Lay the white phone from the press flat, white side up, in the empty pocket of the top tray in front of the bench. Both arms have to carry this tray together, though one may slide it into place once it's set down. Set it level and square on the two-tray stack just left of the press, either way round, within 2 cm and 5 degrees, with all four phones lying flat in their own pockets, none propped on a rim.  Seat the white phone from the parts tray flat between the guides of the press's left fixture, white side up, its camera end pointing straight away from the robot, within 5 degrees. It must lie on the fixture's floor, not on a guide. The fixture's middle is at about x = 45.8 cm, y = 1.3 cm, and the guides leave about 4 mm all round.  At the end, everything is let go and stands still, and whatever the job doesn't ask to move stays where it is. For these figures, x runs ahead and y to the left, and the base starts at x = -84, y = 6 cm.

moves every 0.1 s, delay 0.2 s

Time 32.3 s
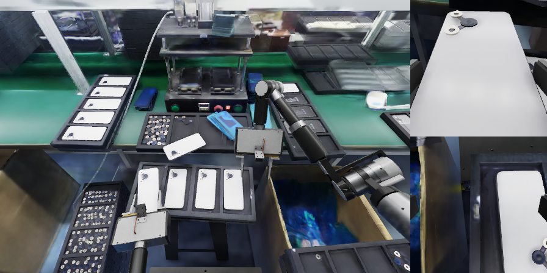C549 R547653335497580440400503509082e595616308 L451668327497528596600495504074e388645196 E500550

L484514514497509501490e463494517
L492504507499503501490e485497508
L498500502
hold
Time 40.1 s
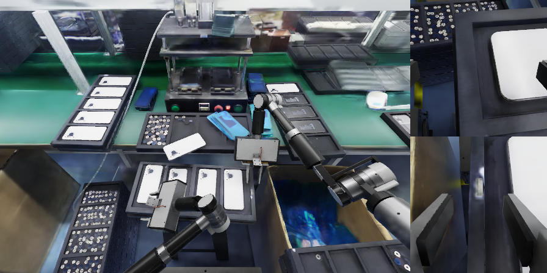C549 R548669338497580441400502508034e593619306 L450676317428566520517488598081e441647244 E500550

R501502500 L500500500500495499500
R501502500 L500500499500495499500
L500500498500496499500e495500511
Le493500511
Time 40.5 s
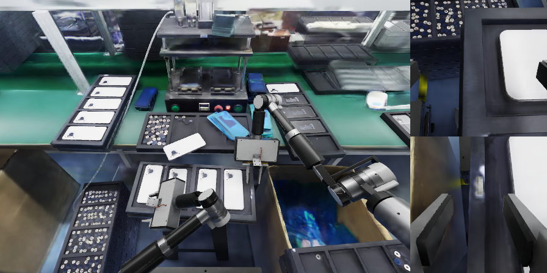C549 R549670338497580441400502508034e593619306 L450677316428568514509489599081e440646248 E500550

hold
hold
hold
R501502501 L499502499500500501460
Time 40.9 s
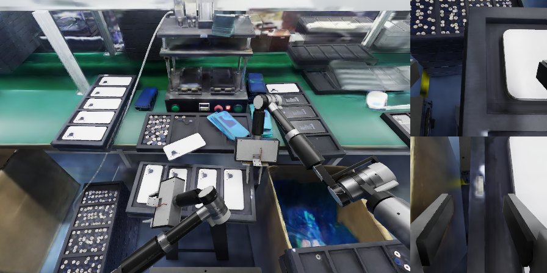C549 R549670338497580441400502508034e593619306 L451676316429569513507489599081e439646251 E500550

R501503501501499500500 L499504499499500501460
R501503501 L499504499499500501473
R501504500 L499503498500501501484e491501508
R501505501 L500504499500501501494e490501510
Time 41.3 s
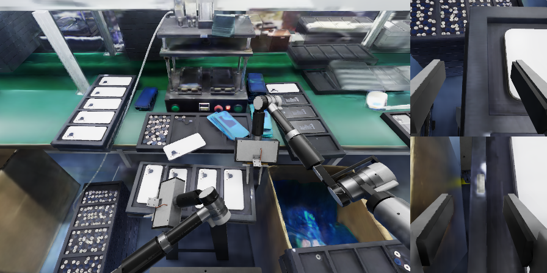C549 R549671338498581441400502507033e593619305 L450678315428568512507490599033e438646251 E500550

R501505501 L500504502
R500505500 L500505501
R500504500 L500504500
R500504500 L500504500
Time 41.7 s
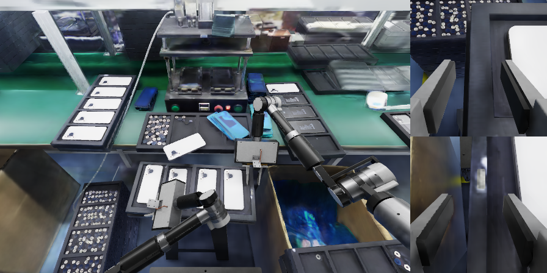C549 R549673339498581441400502507033e593619305 L450679315427567513508490599030e436647253 E500550

R500504501 L500504500e494500507
R500503501 L500503500e494500508
R501503500 L499502502
R500503500 L500502500
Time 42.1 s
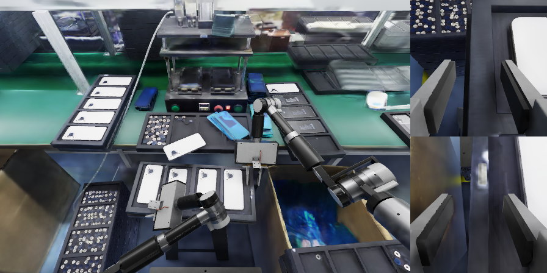C549 R549675339498581441400502507033e593619305 L451681316428568513508490599030e436647254 E500550

R500502500 L500502500
R500502500 L500502500
R500502501 L500502500
R500503500 L500503500
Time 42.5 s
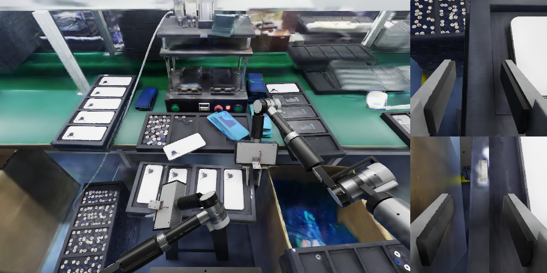C549 R549675339498581441400502507033e593619305 L450681316427567513508490599030e435647255 E500550

R500503500 L500503500e496500505
R500502500 L500502500e496500506
R500502500 L500501501
R500502501 L500502500
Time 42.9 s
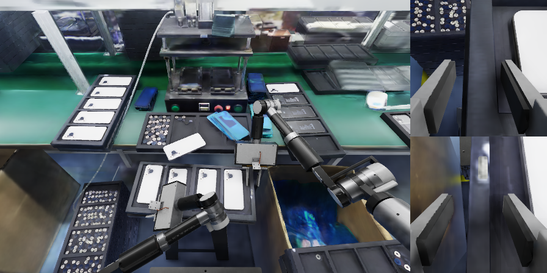C549 R549677339498581441400502507033e593619305 L451683316428568513508490599030e434647255 E500550

R500502501 L500502500
R500502500 L500502500
hold
hold
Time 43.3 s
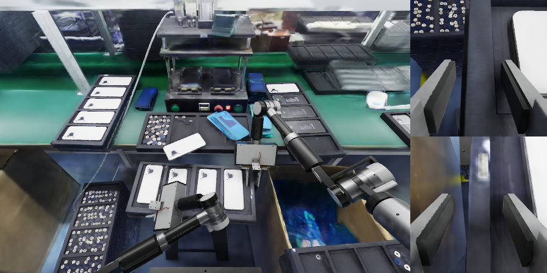C549 R549677339498581441400502507033e593619305 L451683316427567513508489599030e434647256 E500550

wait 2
R500500500500500500467 L500500500500500500471
R500500500500501500467 L500500500500500500471
R500500500500501500486 L500500500500500500483
R500500500500500500486 L500500500500500500483
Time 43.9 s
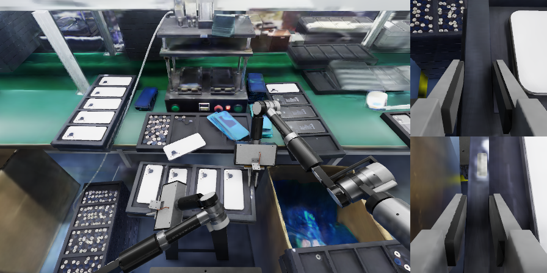C549 R549677339498581441400502506015e593620305 L451683316427567513508489599019e434647256 E500550

R500500500500500500486 L500500500500500500483
hold
R500497499 L500497499
R500495499 L500494499
R498491496 L499489497499500500490
R498487494499500501490 L498484494498500500490
R497487492498500501490 L497482491498500501490
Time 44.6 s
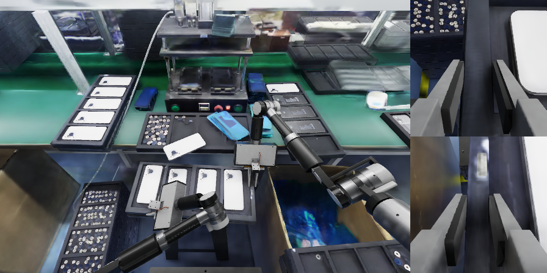C549 R549676337498580441400503507015e593620305 L450682315427568512508491599019e434647256 E500550

R496488490497500501490 L496481489498499501490
R496487488497499502490 L496481488498499501490
R497492493e503502499 L498489493e501501496
R499498499e503500501 L500497498e505501491
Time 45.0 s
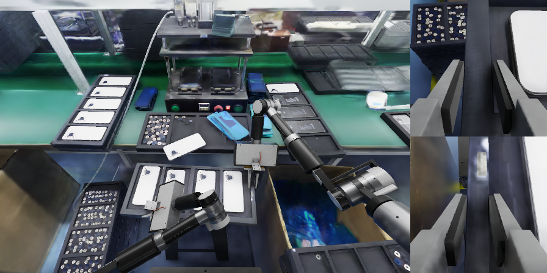C549 R547671333497578438400501507015e593621304 L449674310426567509508496600019e434647255 E500550

R499495495499499501490 L498492494499500500490
R499494495e500502498 L498492494e503501493
R500498499e500501499 L499497498e506500491
Re500500500 Le507500490
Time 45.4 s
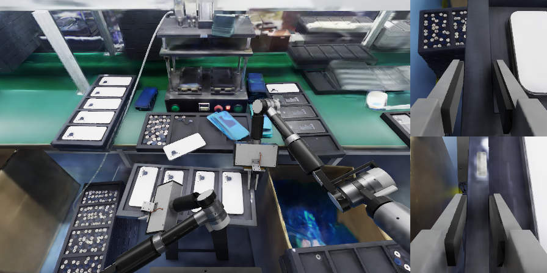C549 R546669331496577437400501508015e593622303 L448671309426566509509496600019e435647253 E500550

R498494495499499501490 L498492494499499501490
R498494495e500502498 L499492494e504500495
R499498498e500501499 L500497499e506500491
R498494494499500501490 L498492494
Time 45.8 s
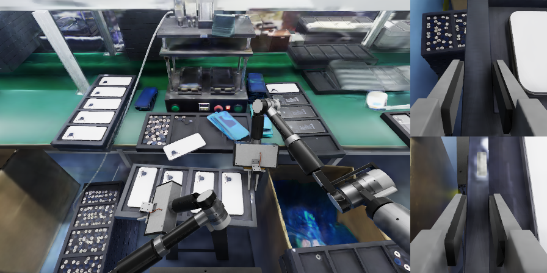C549 R546668330496577436400501507015e593622302 L447669307425566508508498600019e437647250 E500550

R499494495 L498492494
R500498499 L499497498
hold
hold
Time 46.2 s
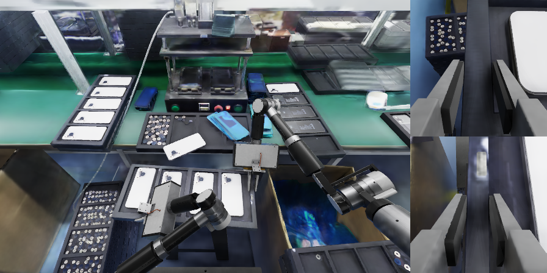C549 R546666329495576435400500507015e593623302 L447667306425566507508498600019e438647248 E500550

B500502506
B498505511
B496507516
B495509518
B493510520
B493510521
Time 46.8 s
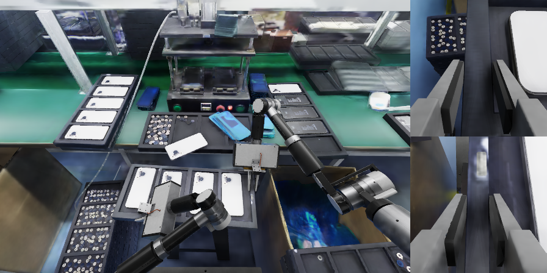C549 R544666329496576435400500506015e592623302 L446667305425566507507498600019e437647247 E500550

B493510521
B493510521
B493510521
B493510521
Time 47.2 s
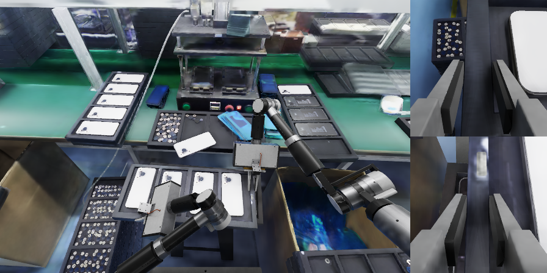C550 R537670325496576435400500506015e585627299 L439671300425566506507498600019e431651243 E500550

B493510521
B493510521
B492510521
B492511521
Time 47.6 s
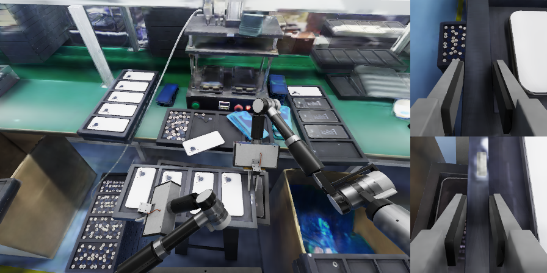C548 R542664331496576435400500506015e589621304 L443665306425566506507498600019e435645248 E500550

B492511521
B493511521
B493510520
B493510520
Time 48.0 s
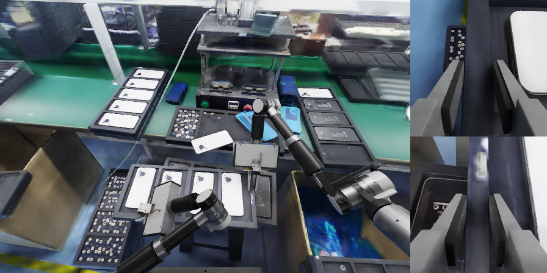C550 R545668329496576435400500506015e593624303 L446668305425566506506498600019e439649247 E500550

B493510520
B493510521
B493510521
B493510521
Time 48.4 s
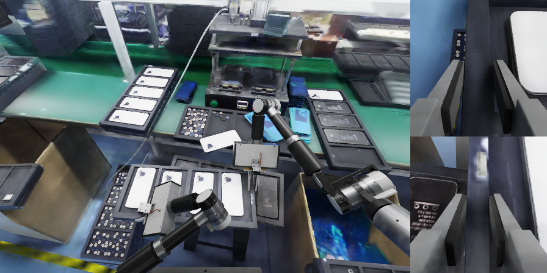C550 R543666328496576435400500506015e591623301 L445667304425566507507498600019e436647246 E500550

B493511521
B495513518
B498515514
B500517511
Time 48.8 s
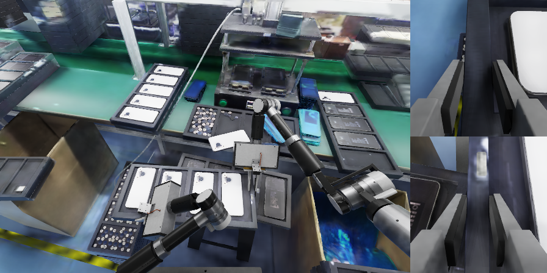C549 R538667329495576436400500507015e586624301 L440668305426566507508498600019e431648248 E500550

B501518510
B501519509
B501519509
B501519508
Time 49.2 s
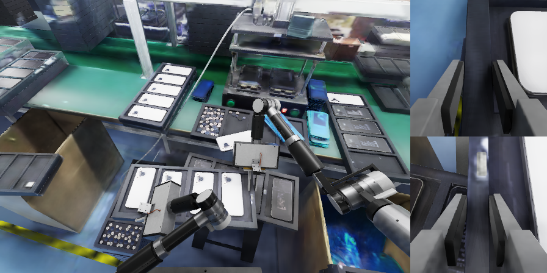C550 R539663326496576435400500506015e586620299 L440664301425566507507498600019e432644244 E500550

B502519508
B502519508
B502519508
B501519508
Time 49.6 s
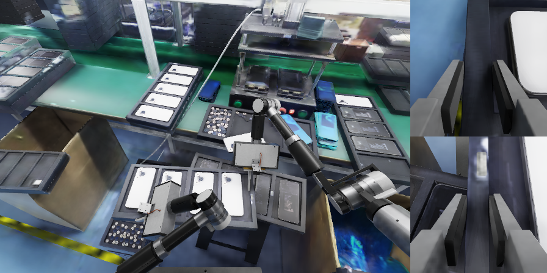C550 R539670328496576435400500507015e587627301 L441671304425566507507498600019e432651247 E500550

B501519508
B501519508
B502519508
B502519509
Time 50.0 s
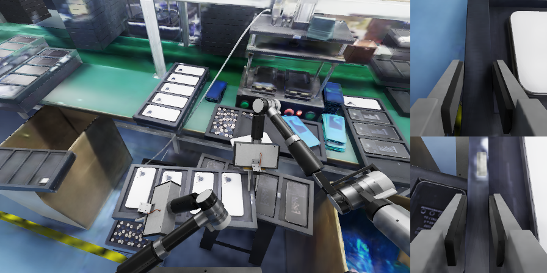C549 R540666328495576435400500507015e587622301 L441666305425566507508498600019e432647247 E500550

B502519508
B501519509
B501519509
B501519508
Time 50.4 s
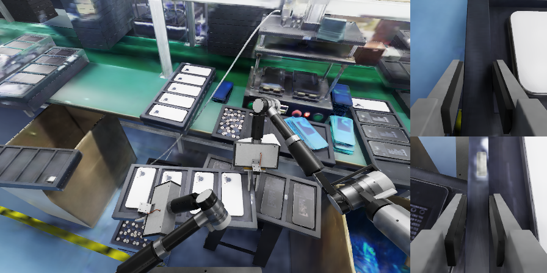C550 R541668326496576435400500507015e589624300 L443668303425566507507498600019e434648245 E500550

B502519508
B502518508
B502518508
B501514506
